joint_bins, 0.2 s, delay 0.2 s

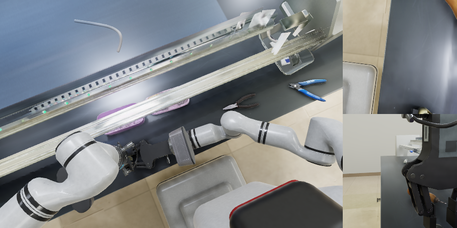R joints 27 127 -130 -57 -61 -34 69, 256 206 15, 12 95 -28, 99 -12 0, 22. L joints -50 -68 130 112 101 87 10, 260 211 57, 0 0 -100, 99 12 0, 24. Camera 207 90 716, 18 -8 -98, -40 -91 0

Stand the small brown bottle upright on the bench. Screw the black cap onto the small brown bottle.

123 122 126 119 126 127 132 136 126 138 120 130 116 133 131 92
